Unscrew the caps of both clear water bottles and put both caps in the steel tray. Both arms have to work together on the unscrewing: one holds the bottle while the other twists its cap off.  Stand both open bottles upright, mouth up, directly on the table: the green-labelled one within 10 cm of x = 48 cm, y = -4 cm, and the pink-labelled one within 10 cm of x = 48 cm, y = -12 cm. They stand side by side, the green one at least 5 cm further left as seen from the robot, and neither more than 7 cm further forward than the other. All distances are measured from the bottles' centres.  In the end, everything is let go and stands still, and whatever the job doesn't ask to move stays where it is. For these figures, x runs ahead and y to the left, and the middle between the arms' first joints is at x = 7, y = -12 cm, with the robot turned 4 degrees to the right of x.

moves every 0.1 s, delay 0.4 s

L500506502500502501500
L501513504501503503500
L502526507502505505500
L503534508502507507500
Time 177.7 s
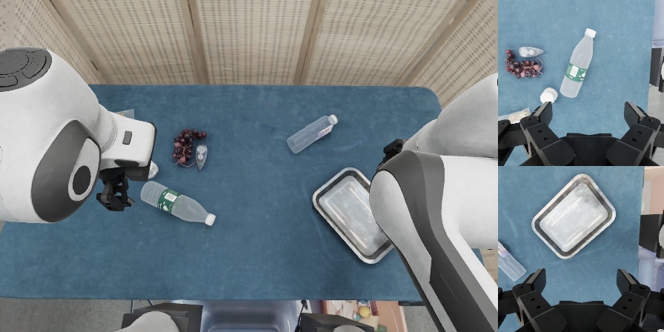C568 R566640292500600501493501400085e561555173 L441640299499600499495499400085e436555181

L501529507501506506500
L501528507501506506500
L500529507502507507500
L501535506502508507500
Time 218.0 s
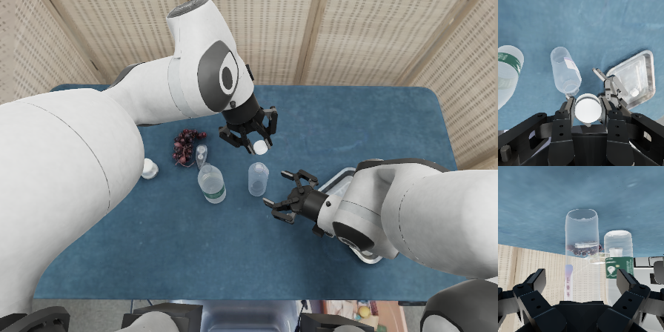C568 R517690312426542552443501418085e559554238 L508655324535591475593471524031e447550237

R521493492 L517510495
R521493492 L517511495501500502490
R525492491 L519513495502500503490
R536488490 L529517492503500504490
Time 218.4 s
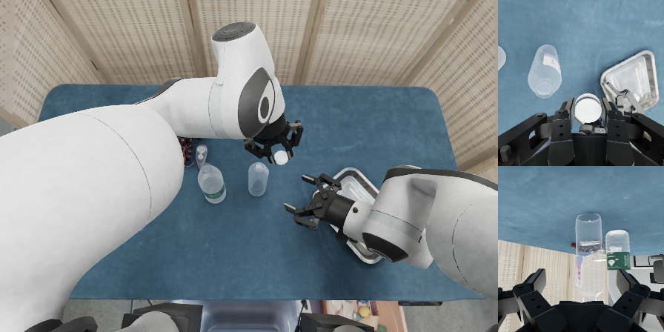C568 R530685308426542552443501418085e565551230 L520661320529593479594476524031e450551238

R523491491 L521512494502500503490
R520493491 L515511497502500503490
R525493491 L518513497502499503490
R537488490 L529518491503500504490
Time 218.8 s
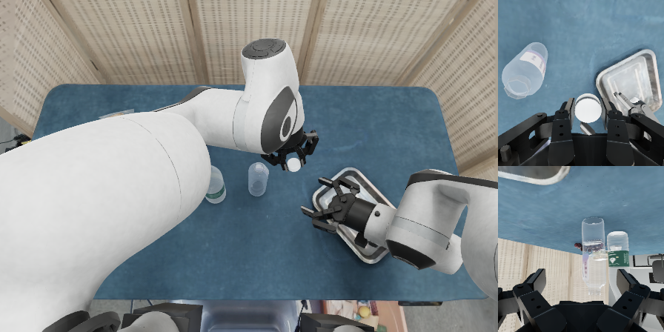C568 R541682305426542552443501418085e568549225 L529667317525595482595479523031e453553241

R523490492 L520513494502500502490
R519493492 L515511498502499503490
R524493492 L517513497502500503490
R537489490 L529518491503500504490
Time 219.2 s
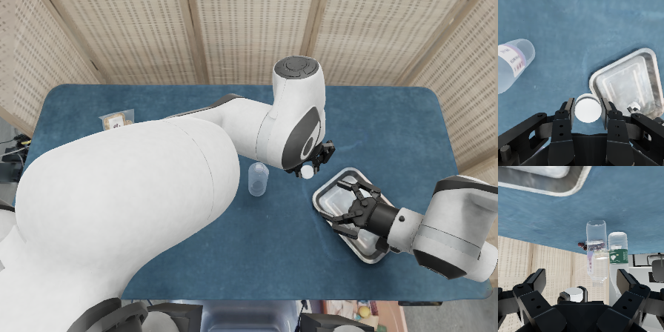C568 R552679301426542552443501418085e572549219 L538673315521597485596483522031e457555245

R524491492 L521513494
R520493492 L515511498502500503490
R525492492 L517512498502500504490
R537488490 L528519491502500504490
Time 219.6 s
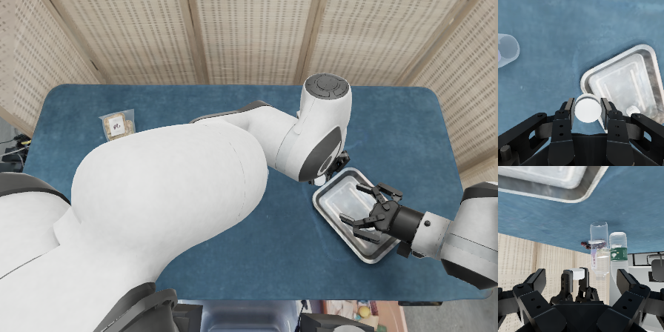C568 R563675298426542552443501418085e574548214 L547679312517598488597486522031e462558248

R524492492 L521513494
R519494492 L514511499502499502490
R524493492 L516512498503499504490
R537489489 L528519491503500505490
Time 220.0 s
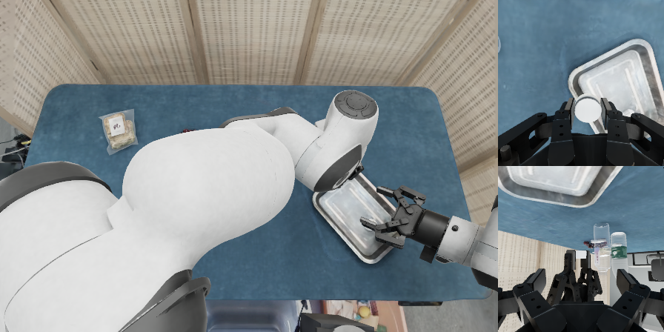C568 R574672295426542552443501418085e575548211 L556685309512599491597490521031e468562252

R524493492 L521514493502500503490
R520495493 L510515501502500503490
R524494492 L507519501502500503490
R533491490 L515525495502500504490
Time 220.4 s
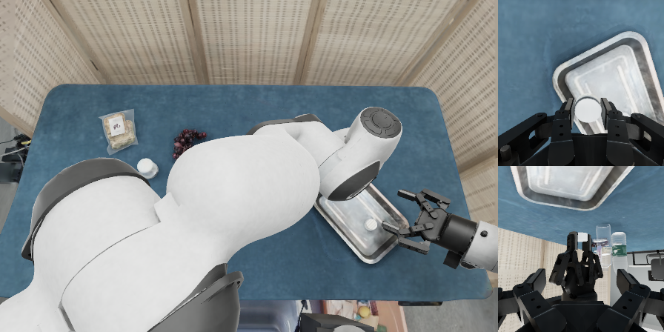C568 R585668292426542552443501418085e577548210 L564691307508600494597494521031e474567254

R521494492 L513517496
R509499496 L504511502502499501490
R506499498 L499511504
R508498497 L501516499501500501490
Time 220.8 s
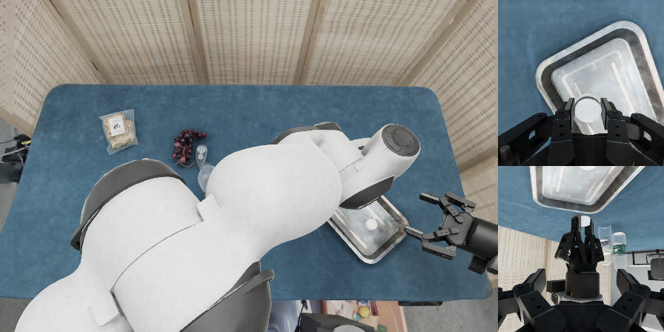C568 R596665289426542552443501418085e578549211 L570699305503600497598498521031e481572256

R507498497 L504514498
R505499497 L502508501
R505499498 L501506502
R504499498 L500505501500500501490
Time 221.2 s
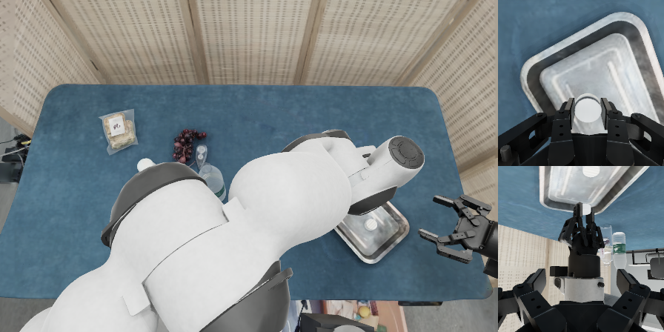C568 R601664287425541552443501418085e580549212 L572705304501600499598499521031e486577257

R502501498 L501505500
L501505500
L500506500
L500506501
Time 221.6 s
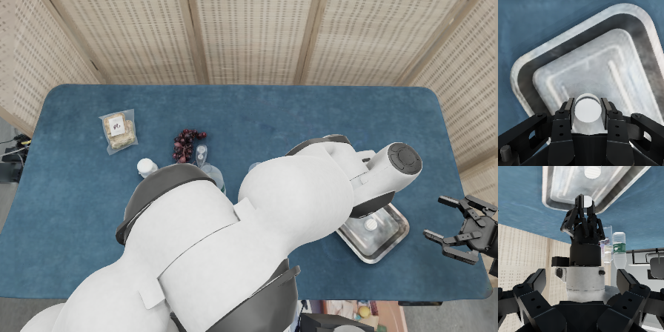C568 R603663287425541552443501418085e580549213 L573710304500600499598500521031e488580257

L500502501
hold
hold
hold
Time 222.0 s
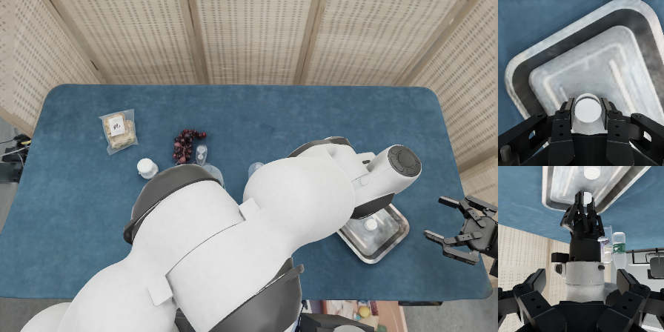C568 R603663287425541552443500418085e580549213 L573712304500600499598501521031e489581258

hold
L499498500500500500516
L499498500500500500516
L499498500500500500516
L500498500500500500509
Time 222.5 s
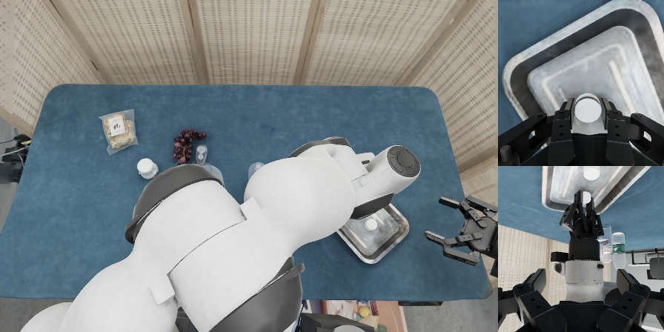C568 R603663286425542552443500418085e580549213 L574712304500600499598501521031e490582258

L500490500
L500482500
L499467499
L499459498
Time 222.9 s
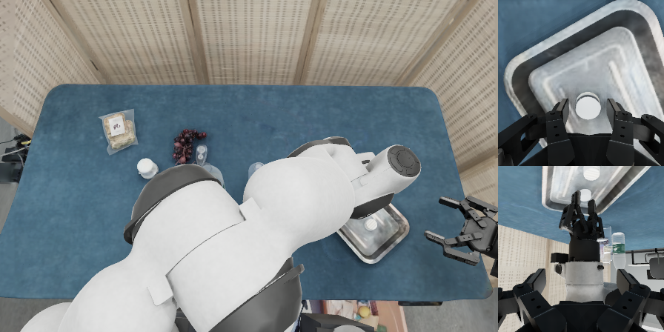C568 R603663286425542552443500418085e580549213 L573712304500600499598500521046e489581258

L499455498
L499456498
L500468498
L500478499
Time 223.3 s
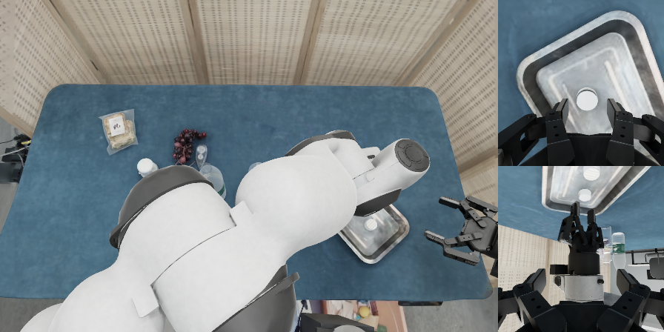C568 R603663286425542552443500418085e580549213 L574702305500600500598500521047e487577255

L500493499
hold
hold
hold
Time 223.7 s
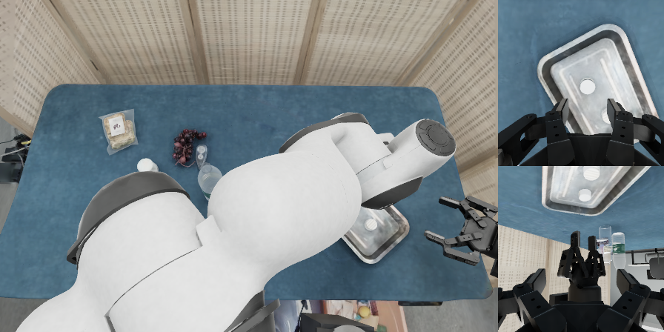C568 R603663286425542552443500418085e580549213 L573686304500600500598500521047e482569251

hold
hold
hold
hold
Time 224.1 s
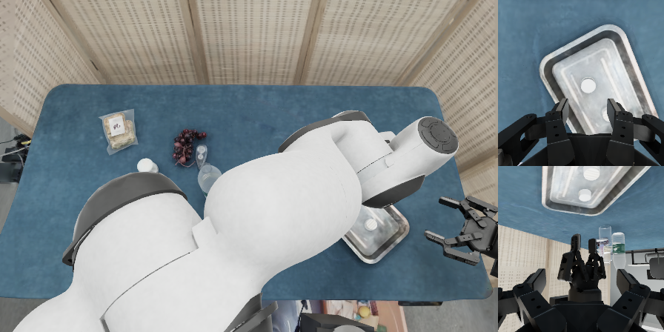C568 R603663286425542552443500418085e580549213 L573685304499600500598501521047e481569251

hold
hold
hold
hold
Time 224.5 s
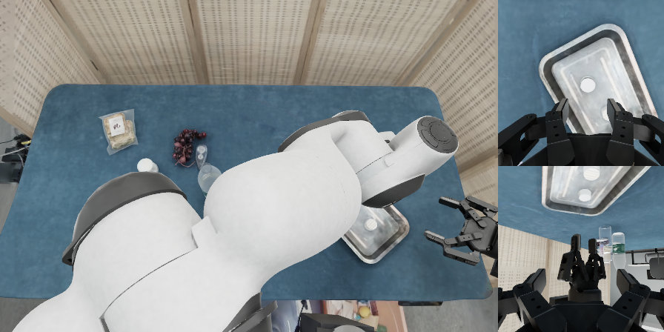C568 R603663286425542552443500418085e580549213 L573685304500600499598500521047e481569251

hold
hold
hold
hold
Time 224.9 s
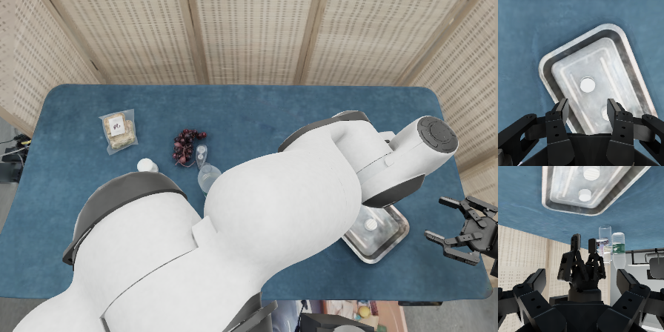C568 R603663286425542552443500418085e580549213 L573685304500600499598500521047e481569251

hold
hold
hold
hold
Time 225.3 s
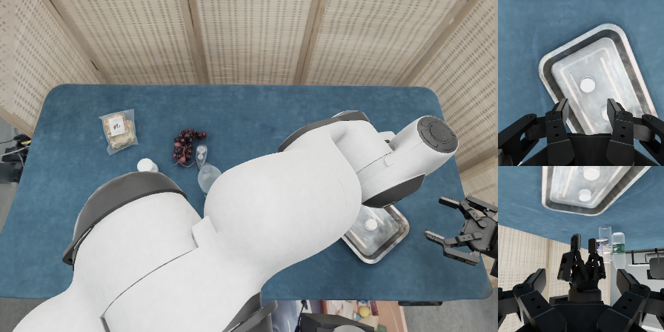C568 R603663286425542552443500418085e580549213 L573685304500600499598500521047e481569251

done
